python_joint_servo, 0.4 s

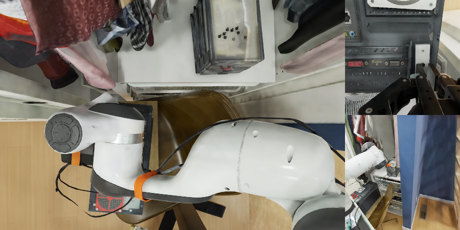R joints -6 73 59 -115 -93 124 90, 322 456 -68, 8 2 -100, -29 96 -1, 13. Camera 372 317 731, 5 -7 -100, 37 -93 8
arm.servo_j([-0.109, 1.271, 1.035, -2.008, -1.622, 2.166, 1.579])
arm.gripper.move(0.013)

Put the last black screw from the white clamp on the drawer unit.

arm.servo_j([-0.099, 1.285, 1.018, -1.994, -1.637, 2.177, 1.590])
